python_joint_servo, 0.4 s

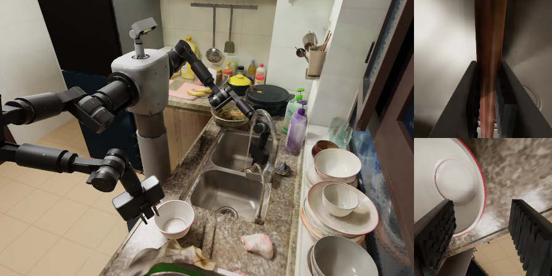R joints 53 22 -59 -93 114 73 48, 377 -619 146, 12 16 -98, -57 -80 -20, 39. L joints -138 -103 143 -29 -44 76 -81, 613 148 -182, -15 -13 -98, 73 -68 -2, 10. Camera 746 -1068 842, -28 78 -56, 94 34 0
right.servo_j([0.929, 0.376, -1.025, -1.624, 1.997, 1.274, 0.841])
right.gripper.move(0.039)
left.servo_j([-2.414, -1.804, 2.498, -0.509, -0.759, 1.324, -1.420])
left.gripper.move(0.010)

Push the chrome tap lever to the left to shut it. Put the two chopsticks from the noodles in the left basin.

right.servo_j([0.863, 0.380, -1.027, -1.629, 1.988, 1.204, 0.837])
right.gripper.move(0.040)
left.servo_j([-2.415, -1.805, 2.498, -0.503, -0.760, 1.323, -1.418])
left.gripper.move(0.030)
